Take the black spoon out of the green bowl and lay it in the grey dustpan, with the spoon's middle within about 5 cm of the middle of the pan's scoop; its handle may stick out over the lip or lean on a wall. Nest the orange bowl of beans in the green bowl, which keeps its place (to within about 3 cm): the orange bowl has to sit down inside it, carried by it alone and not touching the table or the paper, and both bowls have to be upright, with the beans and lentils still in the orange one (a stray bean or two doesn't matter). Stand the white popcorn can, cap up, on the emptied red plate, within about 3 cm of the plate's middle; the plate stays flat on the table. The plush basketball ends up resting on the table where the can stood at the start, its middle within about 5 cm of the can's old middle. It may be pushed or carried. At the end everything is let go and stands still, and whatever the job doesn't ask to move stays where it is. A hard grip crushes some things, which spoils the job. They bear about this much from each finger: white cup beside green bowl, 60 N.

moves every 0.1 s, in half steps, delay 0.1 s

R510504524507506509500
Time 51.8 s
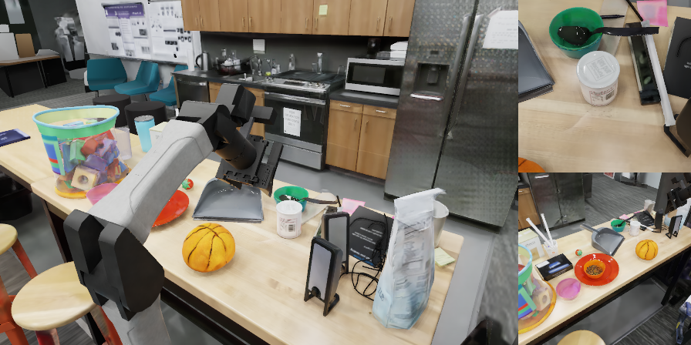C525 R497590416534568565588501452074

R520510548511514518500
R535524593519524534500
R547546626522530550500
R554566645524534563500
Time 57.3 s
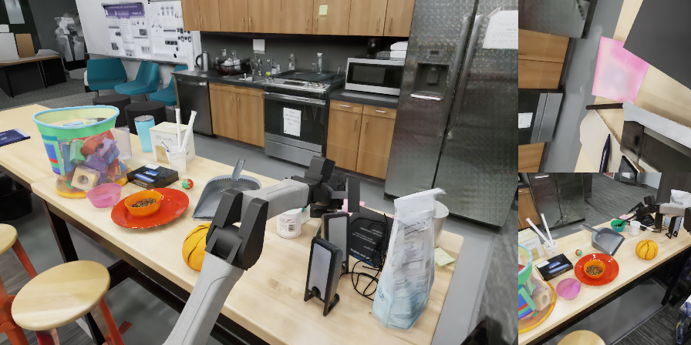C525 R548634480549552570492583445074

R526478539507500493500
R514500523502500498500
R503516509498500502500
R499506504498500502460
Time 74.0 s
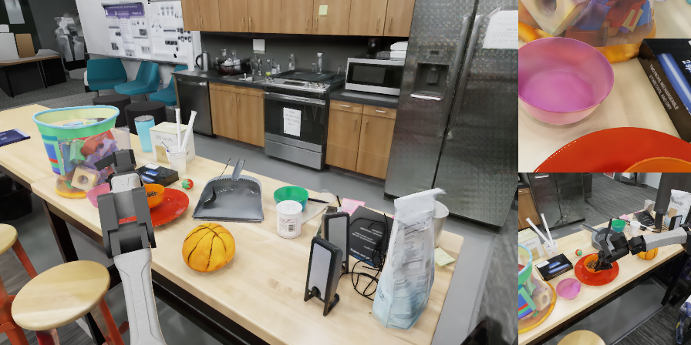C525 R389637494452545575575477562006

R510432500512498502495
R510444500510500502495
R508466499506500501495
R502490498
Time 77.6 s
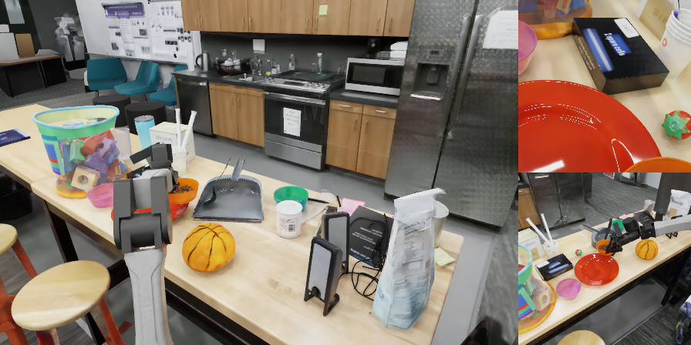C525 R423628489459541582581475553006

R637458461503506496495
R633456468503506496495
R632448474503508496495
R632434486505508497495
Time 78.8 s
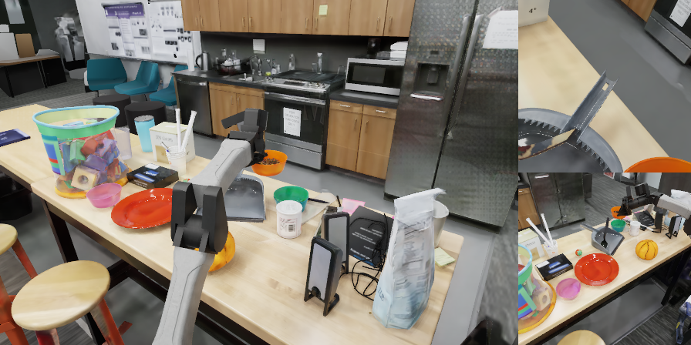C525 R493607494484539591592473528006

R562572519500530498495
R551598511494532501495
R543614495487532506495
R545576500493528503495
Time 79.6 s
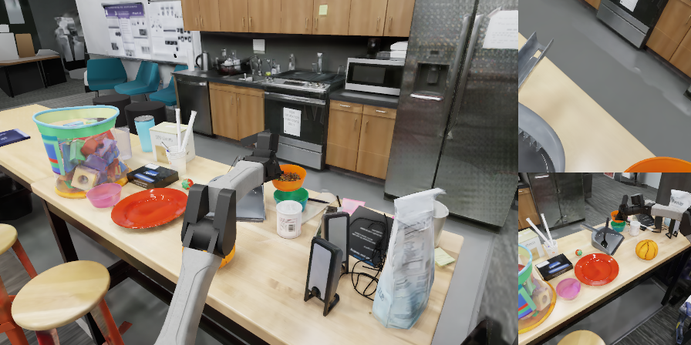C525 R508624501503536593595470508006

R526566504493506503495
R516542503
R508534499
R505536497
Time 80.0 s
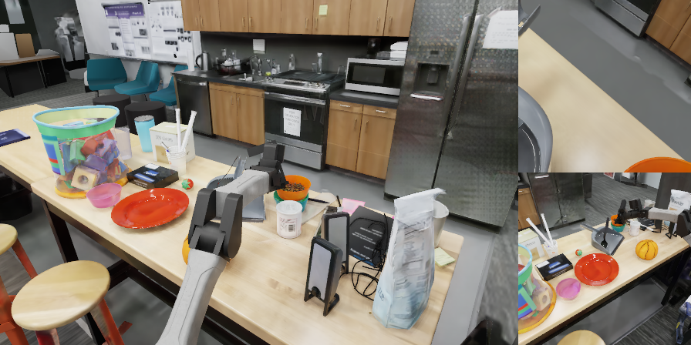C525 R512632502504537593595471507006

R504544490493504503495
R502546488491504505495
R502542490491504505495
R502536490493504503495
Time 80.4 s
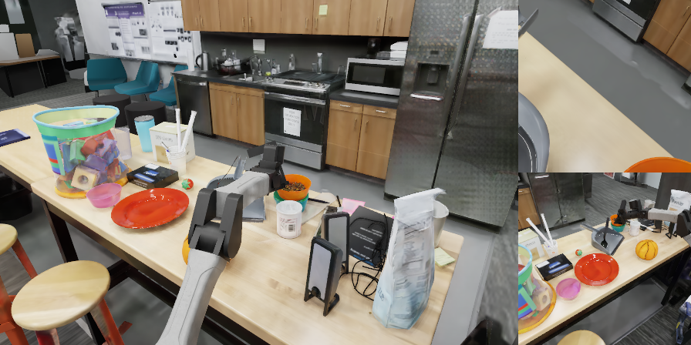C525 R512633503505536593595470507006

R502534490493504503495
R502530490493502503495
R503514492
R503502496
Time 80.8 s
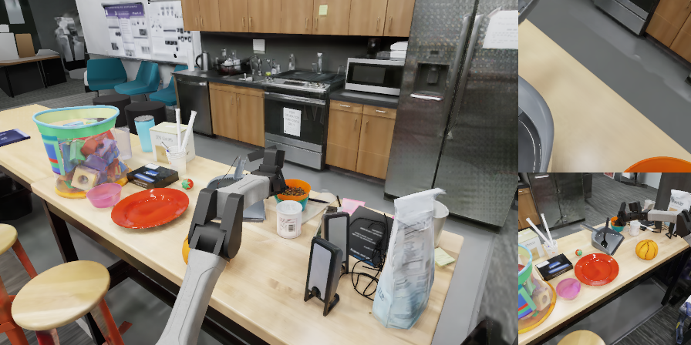C525 R512637502505538592596472507006

R503502496
R503500496
R503498496
R502496498
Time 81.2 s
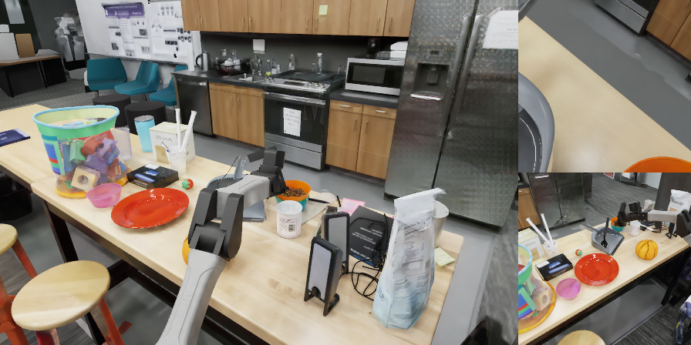C525 R512638502505539592596472507006

R502496498
R502496498
R502496498
R502496498
R502496498
R502496498
R502496498
R502496498
R502496498
R502496498
R500496498
R500496500
R500496500500502500519
R500494500500500500519
R500494500500500500517
R496494501
R493496503
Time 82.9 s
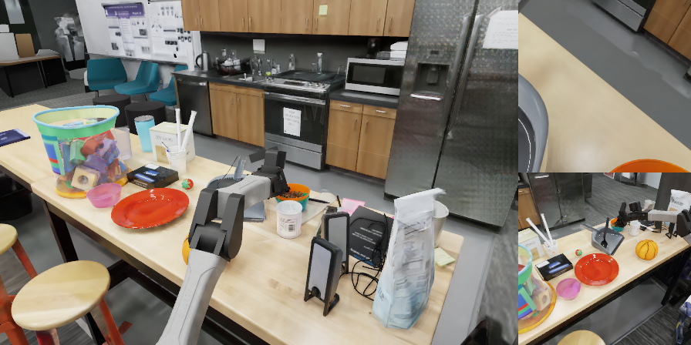C525 R513638501506539592596472506025

R493496503
R493496503
R495474495
R494454487
R491430480
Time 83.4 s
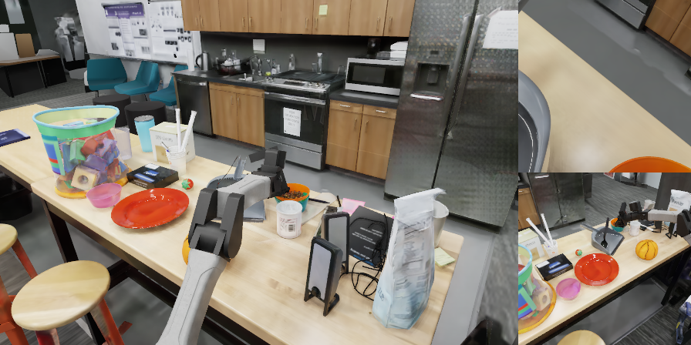C525 R513638500505541591596473507025

R493406481508500499500
R470382487519506509520
R446372493525510519520
R410374494530516538508
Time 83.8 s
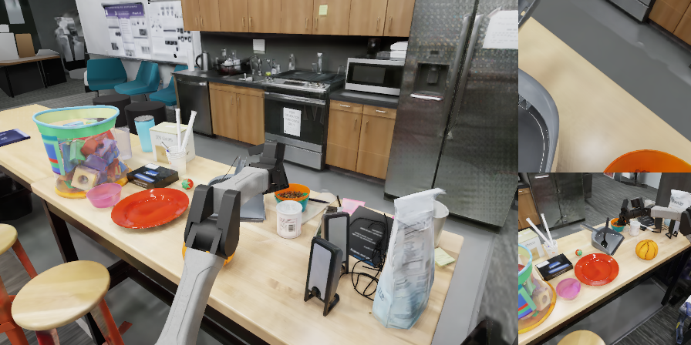C525 R511630496506542591597476505042

R379392497531522554500
R352432499531522568500
R346464498529524576500
R359508492527528580500
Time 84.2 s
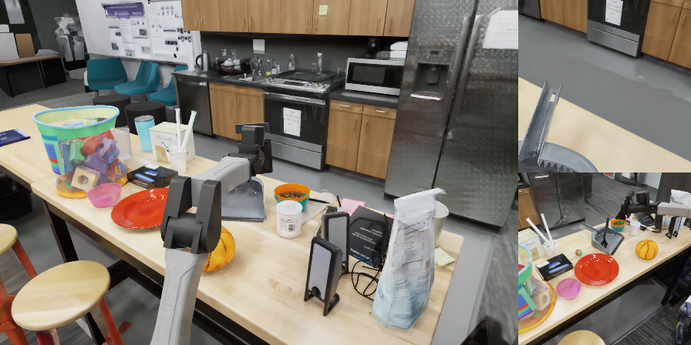C525 R495611495508525596600499492044

R372534488524532581500
R383560484523532579500
R389570483523530577500
R413562485519526564500
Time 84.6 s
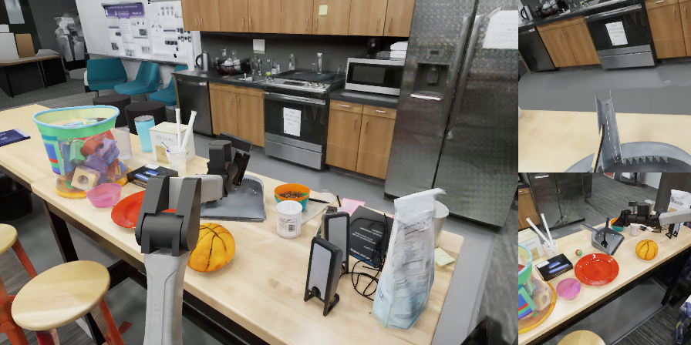C525 R474616494514514598591537482044

R435548487515522551500
R467518492511516532500
R484504497507512519500
R492498499504506511500
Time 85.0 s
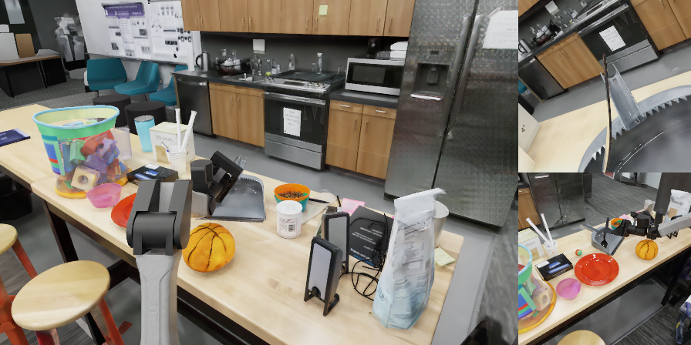C525 R464624492521512597578557476044

R488496500505502507500
R486498500
R484498499
R484502499
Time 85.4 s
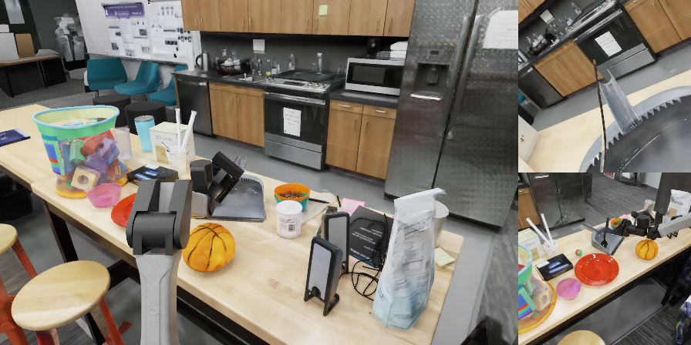C525 R465624492523511597576560475044

R488500500
R494498499
hold
hold
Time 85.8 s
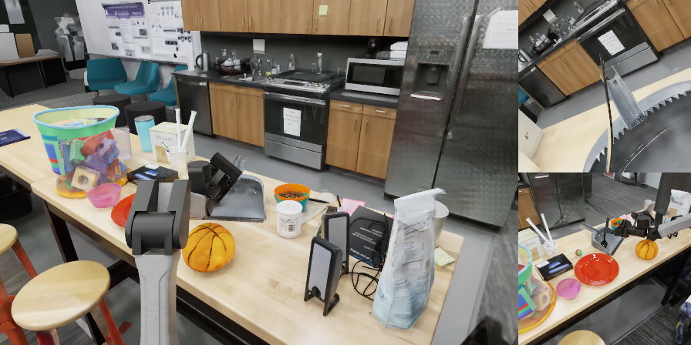C525 R463624492522511597575561476044

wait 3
R513496517
R529496533497500504500
R536494549
R542494564501500506500
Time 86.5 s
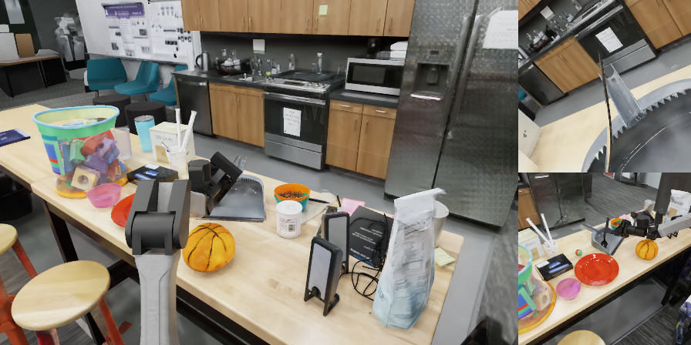C525 R463623493522512597575561475044

R534514551
R521532532495498505500
R511534520493498503500
R507526519
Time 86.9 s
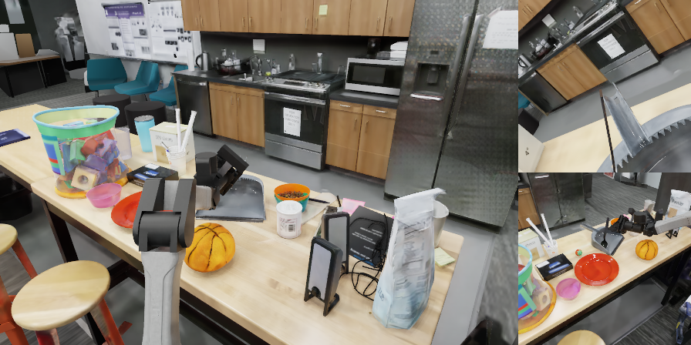C525 R467621498523511597574563475044

R509522520
R509522520
R513524533
R517522544
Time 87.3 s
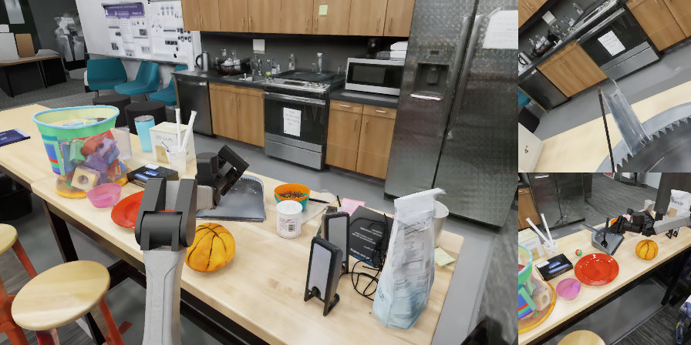C525 R467622500522512597574563475044

R517514552
R513506551
R510500534
R505498515
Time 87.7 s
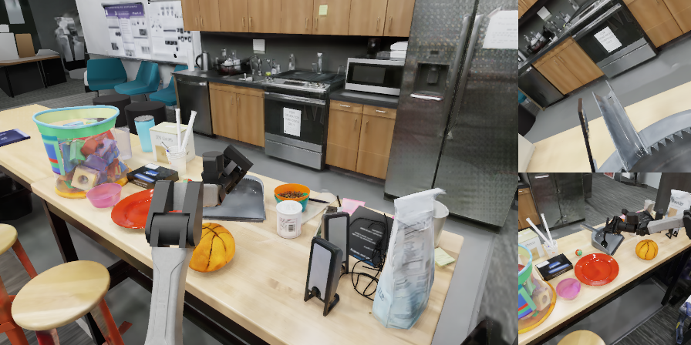C525 R470625508522513597573563474044

R503500505
R504500503
R504500503500500500460
R504500503500500500460
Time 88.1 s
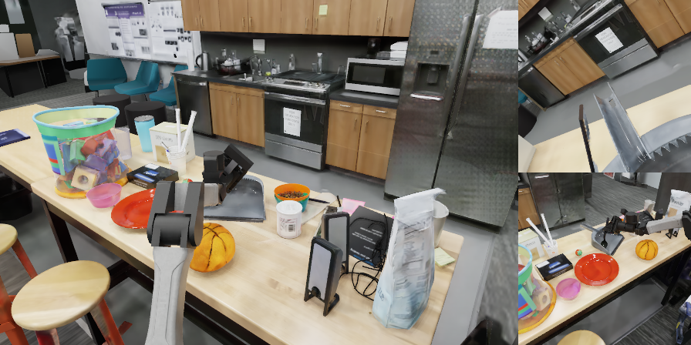C525 R470625509522513597573563475036

R504500503500500500472
R502504502500500500494
R504508501
R502506500
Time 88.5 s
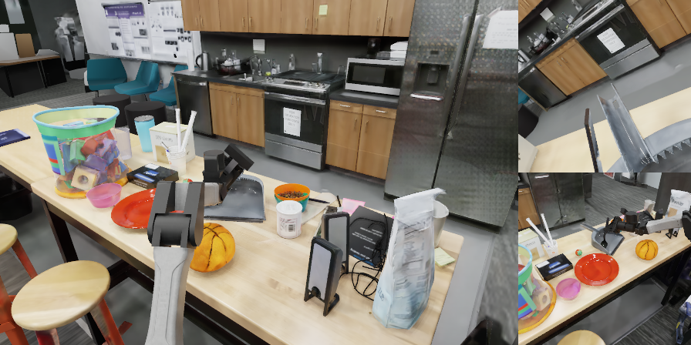C525 R470624509522512597573563475002

R502504500
R506494499
R510482500
R514470498
R519458497
R517450497
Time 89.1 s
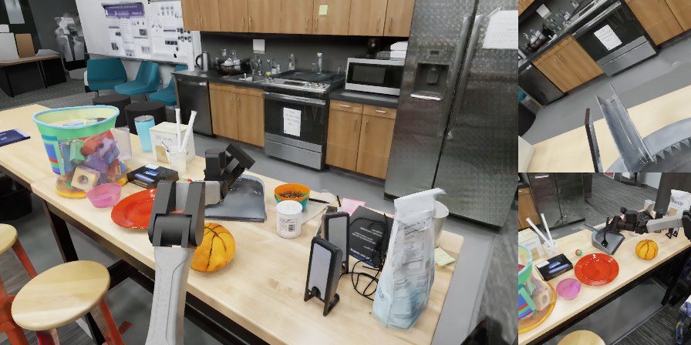C525 R471624509522515596573563474002

R515442496
R509448497506500499499
R503452496507500497499
R496458497507498497499
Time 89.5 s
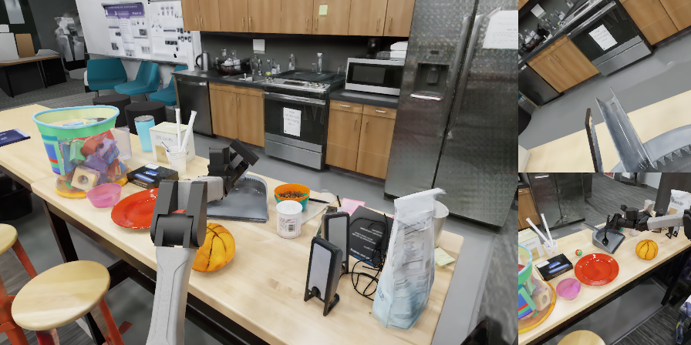C525 R474622509523516596573563472002

R492464497506498499499
R492464497506498499499
R492464497506498499499
R494464497506498499499
R495466495506498499499
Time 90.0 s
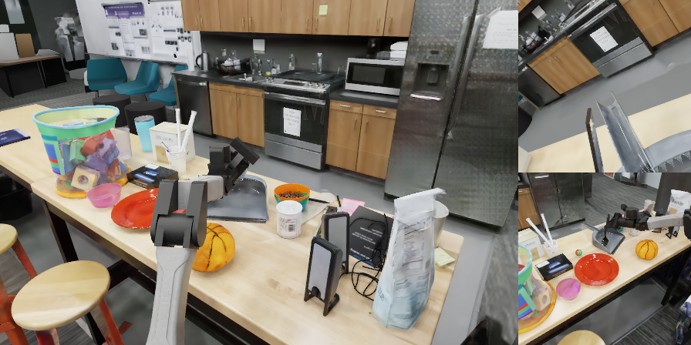C525 R475621509523515596573563473002

R495470495
R495472495
R495474495
R497476495
R499482496
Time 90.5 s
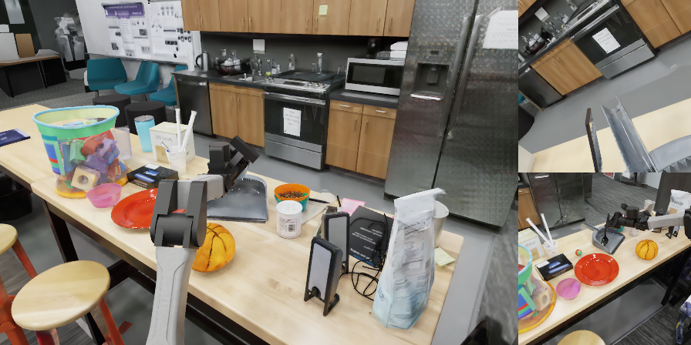C525 R474619509523514596573563474002

R500494498
R500504500
R500510500
R500512500
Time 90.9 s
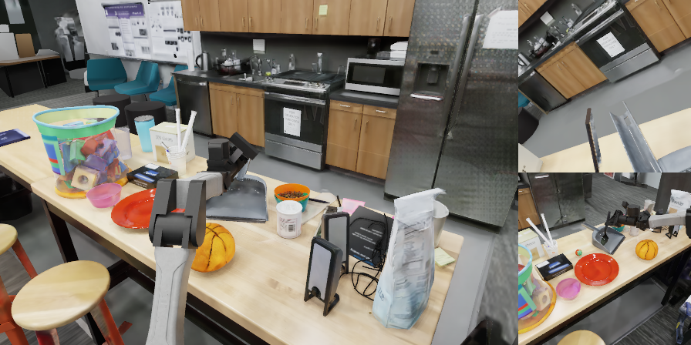C525 R474616509522512597573564475002

R502512500
R502512500
R500514500
R500514500
R500512500
R502512500
R500512500
R500512500
R500512500
R502512500
R500512500
R500512500
R517512493499506508499
R537510484499514518499
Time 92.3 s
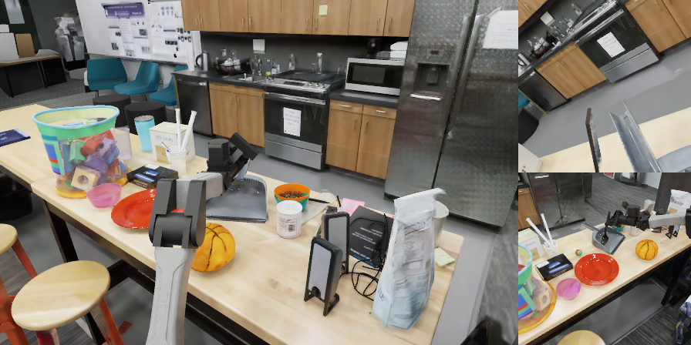C525 R474616509522512597573564475002

R557510475501522531499
R579500467503530539499
R583488464507536544499
R579478465510540546499
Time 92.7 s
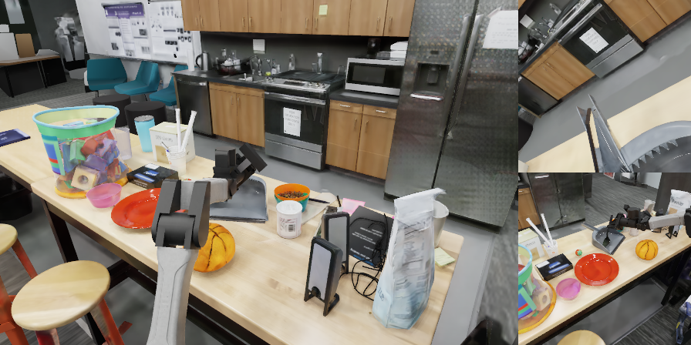C525 R481624506528520594561572466002

R559476474512540547499
R544484479512538547499
R529496487510536546499
R520506491511536544499
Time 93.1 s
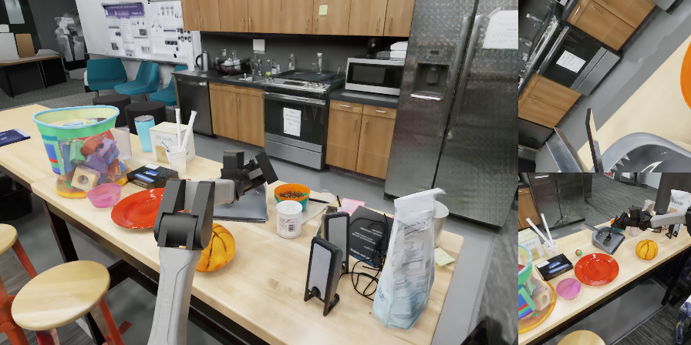C525 R489626502539527588537583458002

R513510498511538544499
R510520502509538544499
R505530507509538544499
R497530516511538544499
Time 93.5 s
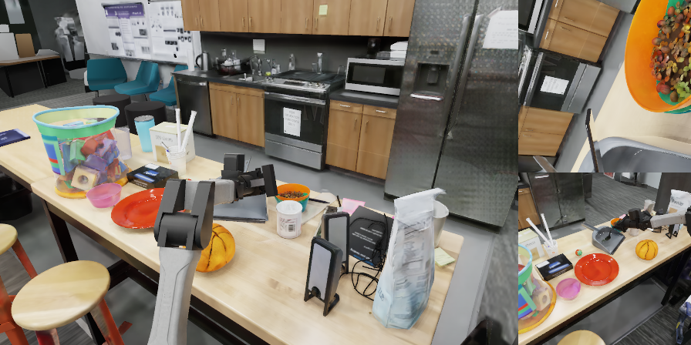C525 R492630500548536580510588454002

R492532521511534541499
R494532523510532536499
R501520520508524524499
R503504519510516514499
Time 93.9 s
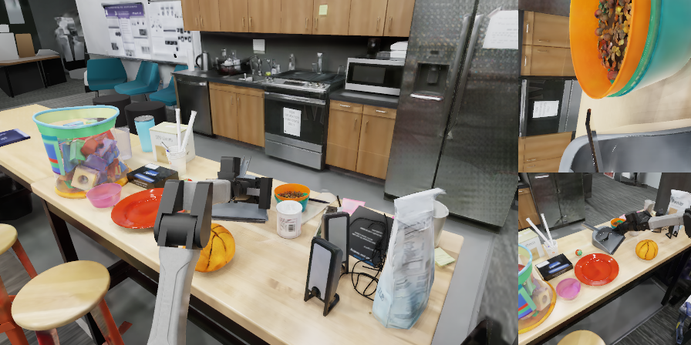C525 R491636500552545573486588455002

R503496517509510506499
R501494516506506503499
R499496516504504501499
R499496516
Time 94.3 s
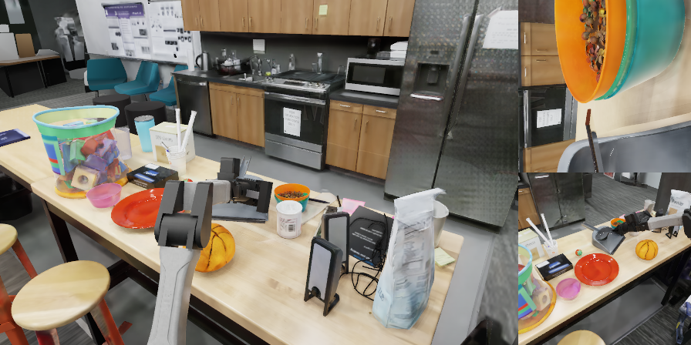C525 R491636500553545572481589458002

R499514516
R502534514
R504546515
R506548513
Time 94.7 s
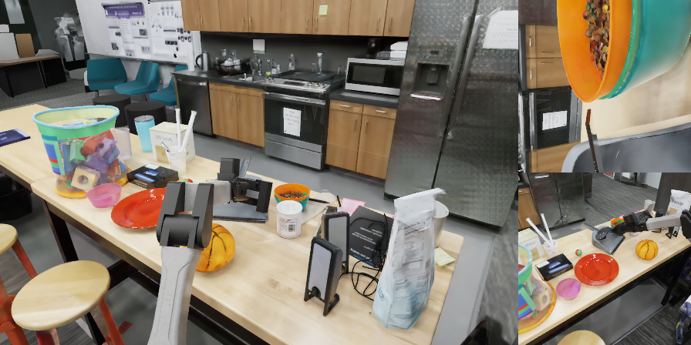C525 R492638503554544572480589460002

R505530509
R503512505
R504496503
R504494503
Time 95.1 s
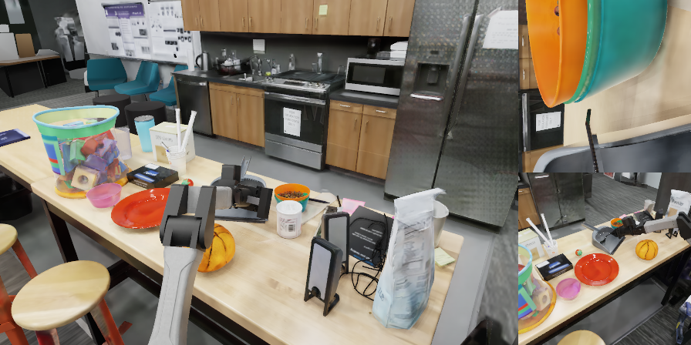C525 R492644504554545571480589458002

R504496503
R504494503
R504496501
R502496500
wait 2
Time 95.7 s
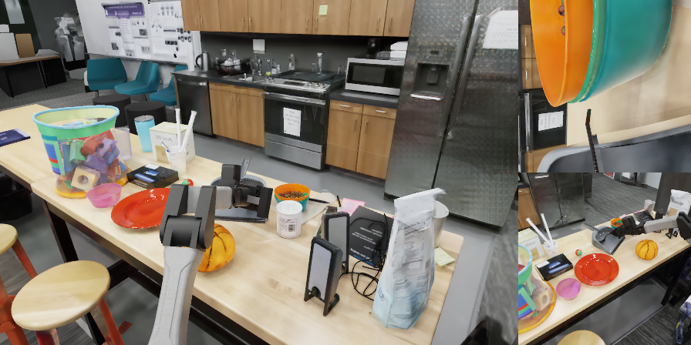C525 R492643504554545571480589459002

hold
R502500500500502500540
R502500500500502500540
R502500500500502500538
R502502498500500500517
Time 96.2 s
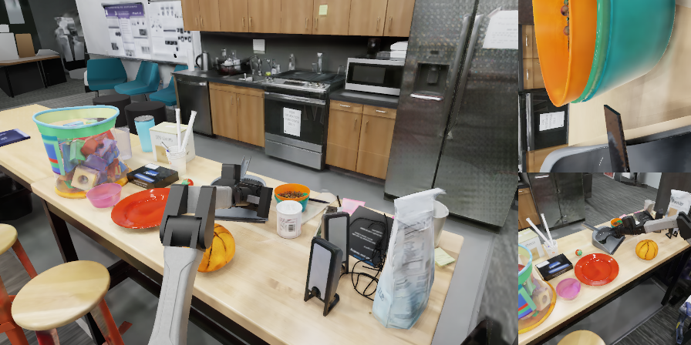C525 R492642504554544571480589460040

R502504498
R500504498
R500506498
R487496483
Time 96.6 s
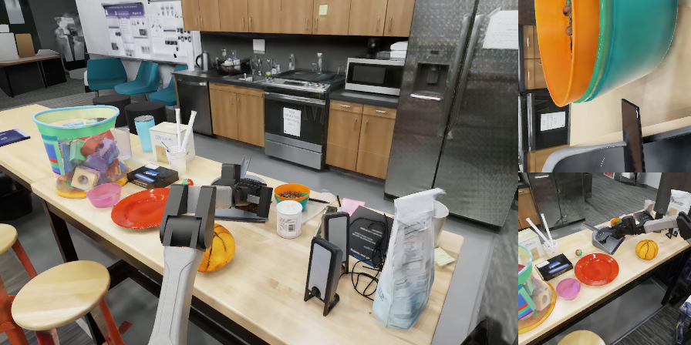C525 R492642504554544572480589460048

R473488471
R463478455
R453454445
R448434446
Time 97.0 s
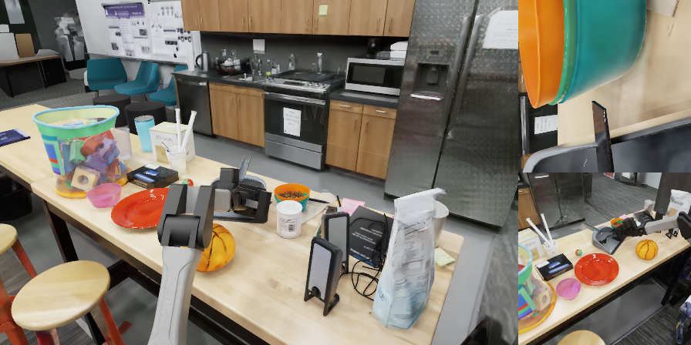C525 R490645501555546570479588458048

R452430449
R470442464
R484456475
R491470482
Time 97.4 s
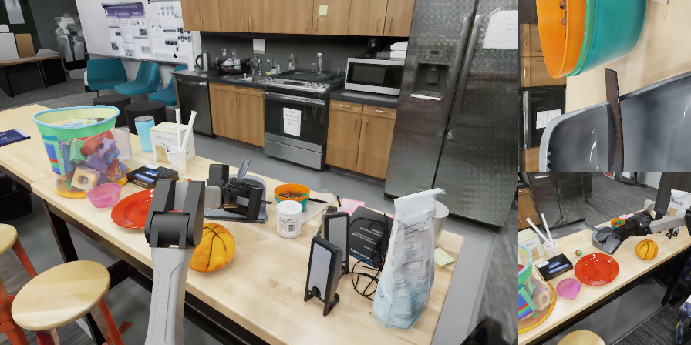C525 R484639496554545571480589459048

R491478482
R491476484
R491476484
R492474488
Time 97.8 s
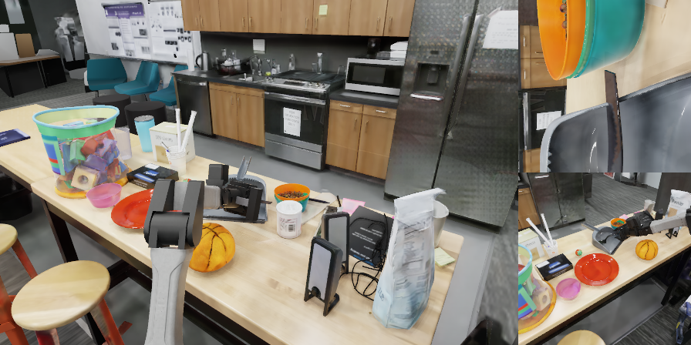C525 R484639495554545571480589458048

R493478495
R494488497
R496502497
R498510498
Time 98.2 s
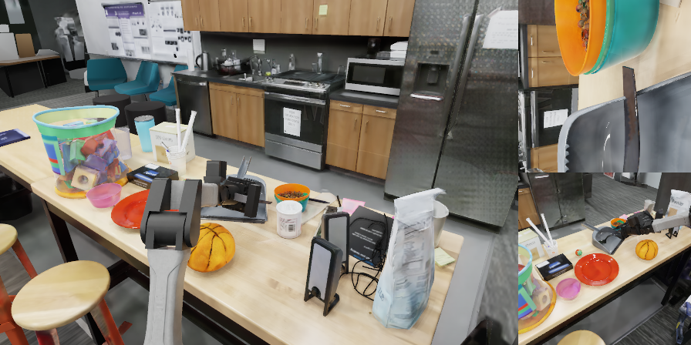C525 R483635494554544572480590460048

R500508498
hold
hold
hold
R511492484493494491527
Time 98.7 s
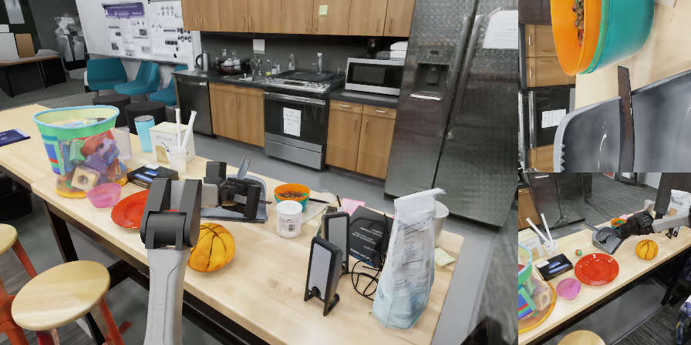C525 R483635493554544572480589460048

R520482467489488484527
R531462438481474468513
R536442421475462457500
R550434411473454447500
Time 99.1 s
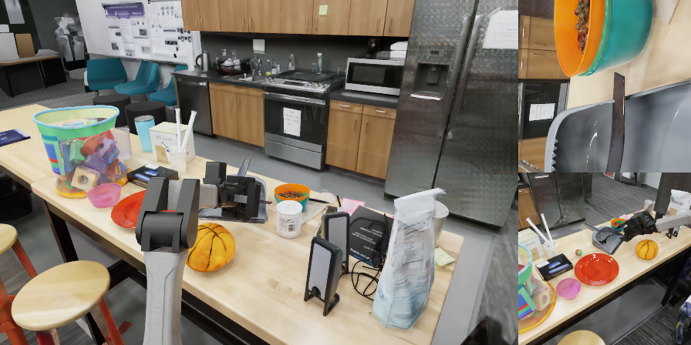C525 R484634487553545572490587452075

R550438409469448442500
R544462412464444439500
R537484417458442438500
R538502423456440438500
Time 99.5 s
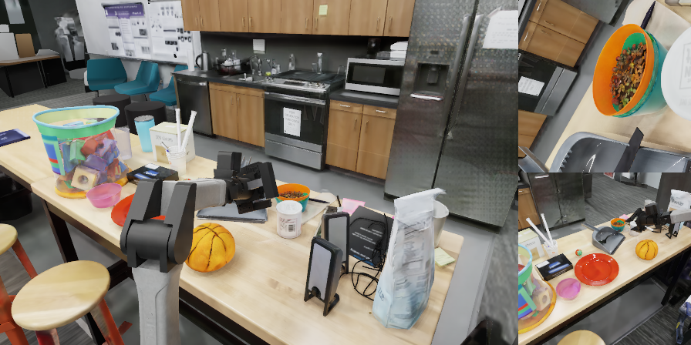C525 R494622471549541577523579443074

R539510428458440438500
R544518433460438436500
R545524437460438436500
R546534443460438436500
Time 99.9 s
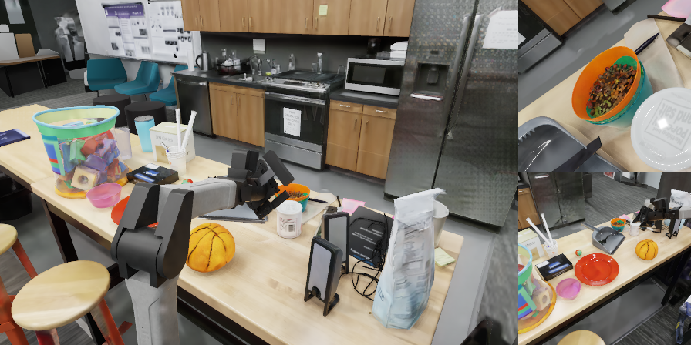C525 R501622459541544580558555440074

R550542448460438436500
R551548452462440439500
R552550456466442441500
R542544467472450450500
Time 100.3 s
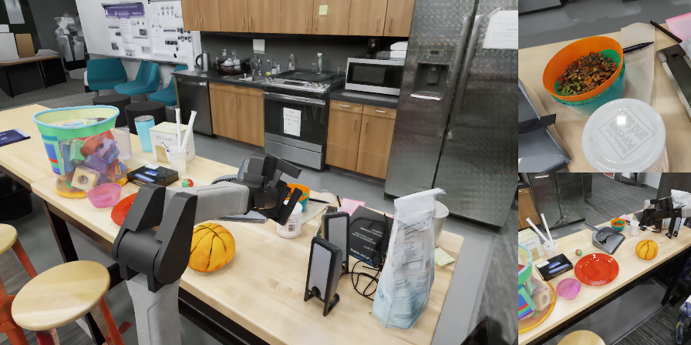C525 R510627450534549581584523451074

R533542475474458461500
R519534487482470475500
R513528496488480486500
R510526500493488495500
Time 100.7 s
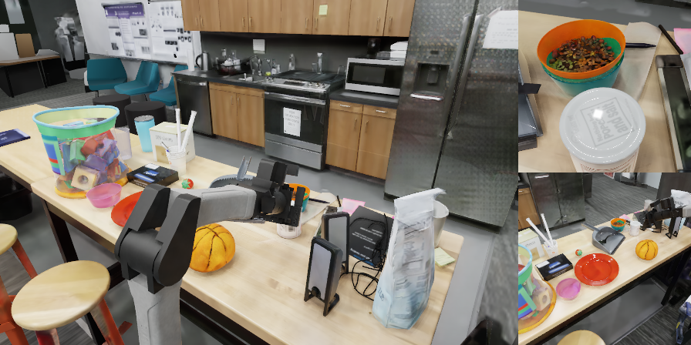C525 R514629447529551581594502465074

R510526500494494499500
R511526498496496501500
R511526498496496501500
R508526499496496501500
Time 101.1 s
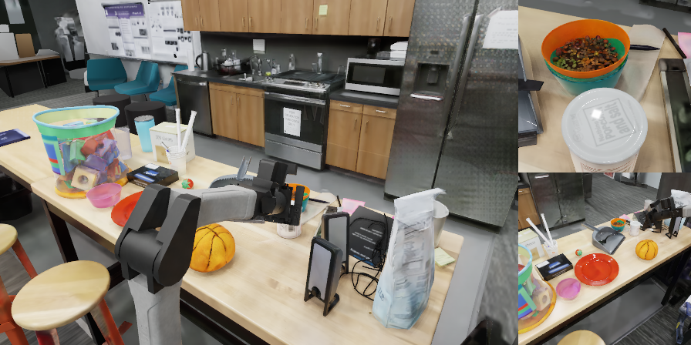C525 R514630446528551582595500468074

R504522503
R500516502
R500506502
hold
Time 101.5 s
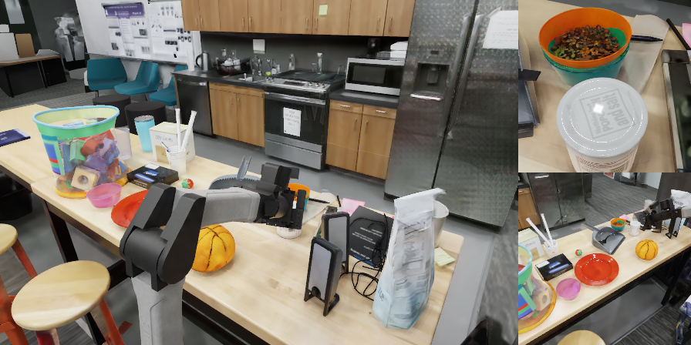C525 R515633446526553581595500470074

hold
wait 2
R505514517
R508528536
R511546551
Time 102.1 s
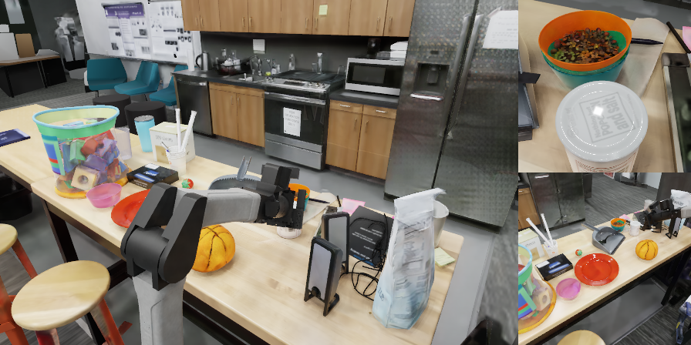C525 R515634448526552581595500470074

R516544562
R517514564
R515486566507502495500
R513464563509502493500
